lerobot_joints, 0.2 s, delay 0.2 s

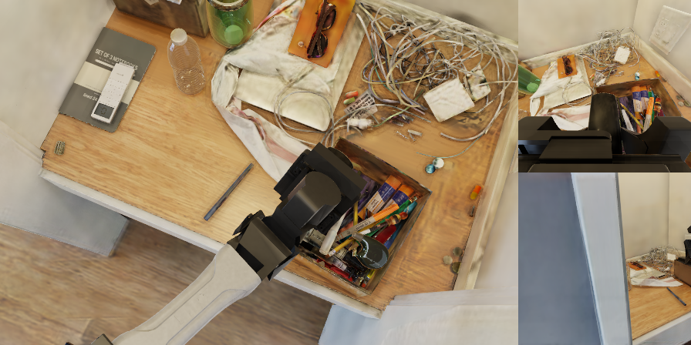R joints -20 133 116 -23 -8 0, 581 -186 139, 76 -12 -64, -23 -97 -9, 60. Camera 360 -186 1007, 23 11 -97, 45 -89 0
{"j1.pos": -20.0, "j2.pos": 133.1, "j3.pos": 116.3, "j4.pos": -23.3, "j5.pos": -8.3, "j6.pos": -0.2, "grip.pos": 81}

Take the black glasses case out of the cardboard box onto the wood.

{"j1.pos": -14.7, "j2.pos": 124.0, "j3.pos": 105.6, "j4.pos": -16.6, "j5.pos": -14.2, "j6.pos": -6.6, "grip.pos": 61}
